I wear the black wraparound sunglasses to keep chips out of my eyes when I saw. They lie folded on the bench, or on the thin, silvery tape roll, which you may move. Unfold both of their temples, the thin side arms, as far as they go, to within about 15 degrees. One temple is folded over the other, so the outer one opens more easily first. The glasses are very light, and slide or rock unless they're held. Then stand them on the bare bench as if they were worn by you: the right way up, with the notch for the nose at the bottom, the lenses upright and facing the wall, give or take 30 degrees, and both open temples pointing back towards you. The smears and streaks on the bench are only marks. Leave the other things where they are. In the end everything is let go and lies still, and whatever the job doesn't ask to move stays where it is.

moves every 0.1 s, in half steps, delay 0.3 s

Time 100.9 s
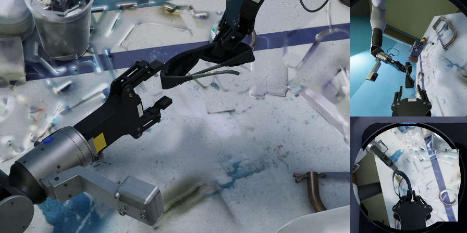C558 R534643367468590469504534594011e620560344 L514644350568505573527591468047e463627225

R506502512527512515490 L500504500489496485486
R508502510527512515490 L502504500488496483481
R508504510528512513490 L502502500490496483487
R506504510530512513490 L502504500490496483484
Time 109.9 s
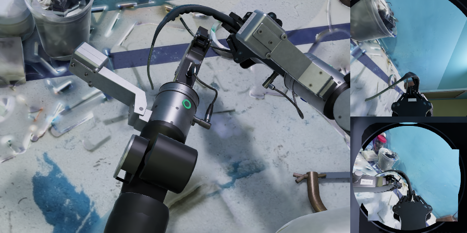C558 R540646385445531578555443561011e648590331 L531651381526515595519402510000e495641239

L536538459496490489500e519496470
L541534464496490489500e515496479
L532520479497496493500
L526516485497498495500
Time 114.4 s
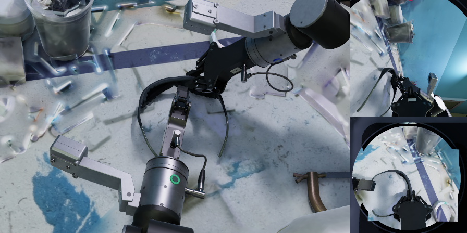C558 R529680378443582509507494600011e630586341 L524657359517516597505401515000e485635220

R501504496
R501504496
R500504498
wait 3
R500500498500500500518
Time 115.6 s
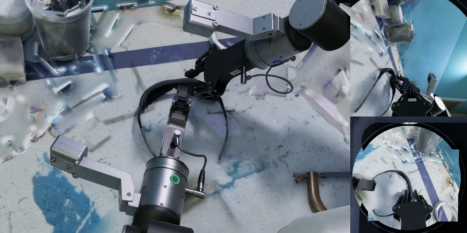C558 R529680377443582509507494600027e630586341 L524657359517516597505401515000e485635220

hold
R511488498
R519476498
R523460499
R523454499
R521438499
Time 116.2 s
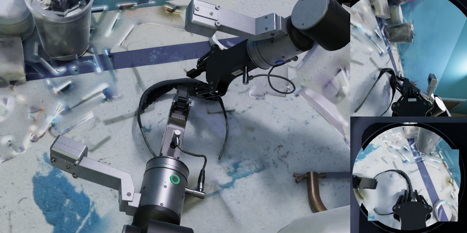C558 R531679377443582509507494600027e632584340 L524657359517516597505401515000e485635220

R520426501
R514434503
R509450504
R504474501e512500493
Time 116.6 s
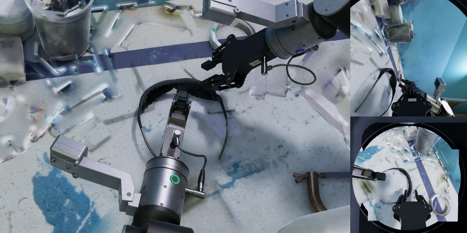C558 R536668376444582508507495600027e638580339 L524657359517516597505401515000e485635220

R500488502e507506496
hold
hold
hold
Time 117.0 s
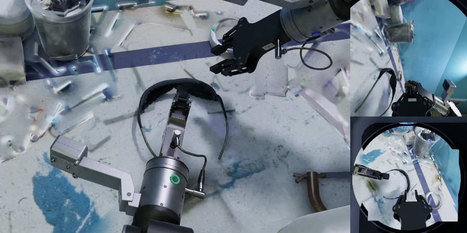C558 R537662376443582509508494600027e642577337 L524657359517516597505401515000e485635220

hold
hold
hold
hold
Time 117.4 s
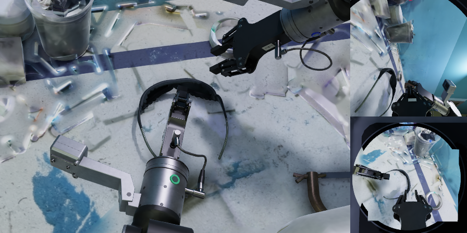C558 R537662376443582509507494600027e642577337 L524657359517516597505401515000e485635220

hold
hold
hold
hold
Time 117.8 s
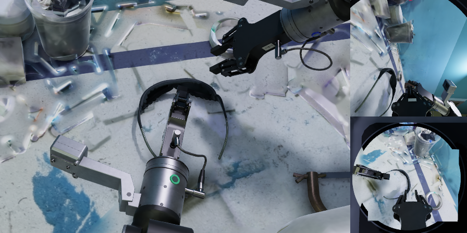C558 R537662376443582509507494600027e642577337 L524657359517516597505401515000e485635220

hold
hold
hold
hold
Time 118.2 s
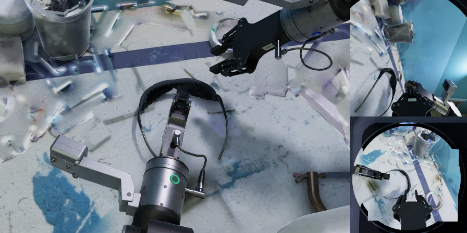C558 R537662376443582509507494600027e642577337 L524657359517516597505401515000e485635220

done
